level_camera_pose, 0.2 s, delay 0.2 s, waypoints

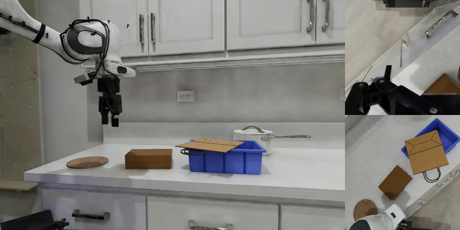R -219 69 716, -1 100 0, -60 -1 80, 87. Camera 267, 0 5 100, 100 2 0
R445517429499600500440499580087

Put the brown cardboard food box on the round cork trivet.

R449522433502600507430496571043
